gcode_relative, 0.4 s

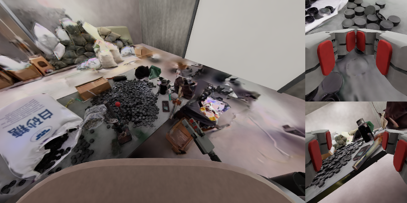R 456 -307 132, 92 39 10, 38 -76 -53, 106. L 123 618 30, 81 16 -57, 17 -99 -3, 13. Base. Camera 76 1 823, 66 1 -75, 0 -100 -1

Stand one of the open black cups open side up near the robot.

T2 G91 G1 X-2.3 Y-0.4 Z-6.1 A0.0 B0.0 C0.0 S12.1
